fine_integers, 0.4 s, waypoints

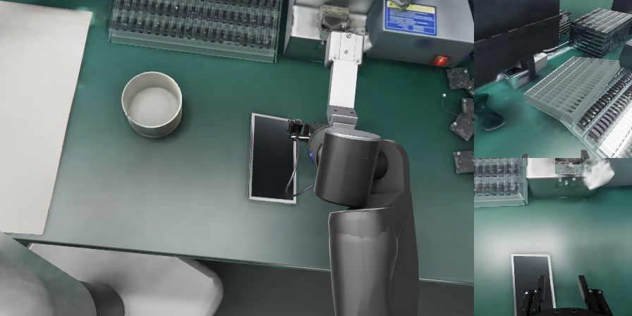R 447 -206 96, 41 18 -89, 39 -92 0, 44. L 467 326 166, 79 -21 -58, -26 -96 -1, 70. Camera 130 -196 873, 26 8 -96, 52 -85 7
44738,-20620,9555,-29080,-5863,-6913,4441,46740,32589,16610,26687,-3622,13764,7040

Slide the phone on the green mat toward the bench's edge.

47087,-15621,6186,-29865,-6082,-4646,4370,46740,32589,16610,26687,-3622,13764,7040
